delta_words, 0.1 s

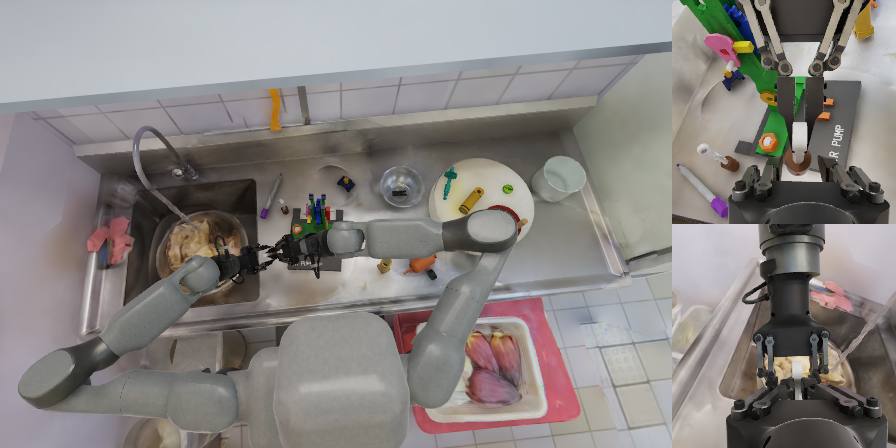R -231 1050 275, -80 60 1, -23 -32 92, 10. L -230 1113 295, 53 74 42, 26 33 -91, 41. Camera 1285, -1 94 34, 100 2 0

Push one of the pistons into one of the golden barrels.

R near 1 tipaway 0 close 10 L left 4 up 3 near 2 tipaway 0 open 1
